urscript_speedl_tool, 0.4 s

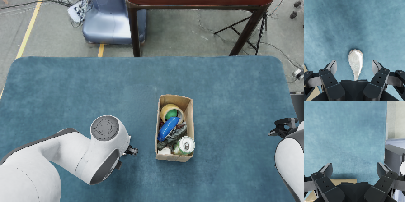R 363 572 88, 1 100 -1, -4 -1 -100, 85. L -115 796 128, 0 100 1, -92 -1 38, 70. Camera 863, 0 92 39, 100 0 0

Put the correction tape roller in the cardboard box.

speedl(in_tool([0.000, 0.000, 0.000, 0.00, 0.00, 0.00]), a=5) # right
rq_move(0) # right
speedl(in_tool([0.002, 0.000, 0.022, 0.00, 0.01, 0.00]), a=5) # left
rq_move(44) # left
